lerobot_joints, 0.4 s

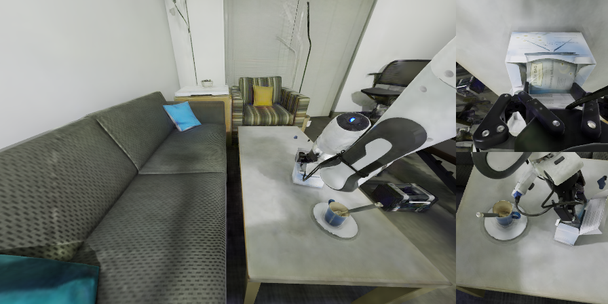R joints 25 95 -29 -68 16 184 43, 732 -1 95, 48 -26 -84, 45 89 -1, 72. Camera 266 471 521, 83 -13 -54, -17 -99 -2
{"j1.pos": 25.3, "j2.pos": 95.3, "j3.pos": -29.0, "j4.pos": -68.4, "j5.pos": 15.8, "j6.pos": 183.5, "j7.pos": 42.6, "grip.pos": 82}

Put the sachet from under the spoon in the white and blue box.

{"j1.pos": 24.6, "j2.pos": 95.0, "j3.pos": -28.3, "j4.pos": -69.1, "j5.pos": 15.4, "j6.pos": 185.5, "j7.pos": 41.9, "grip.pos": 100}
